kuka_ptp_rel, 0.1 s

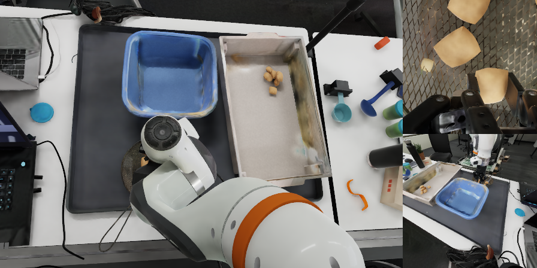R joints -4 11 26 -145 -18 155 47, 423 184 36, 0 -2 -100, 20 98 -2, 28. Camera 299 200 855, 23 -16 -96, -3 -99 16

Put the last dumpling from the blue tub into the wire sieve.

GRIP(27.4)
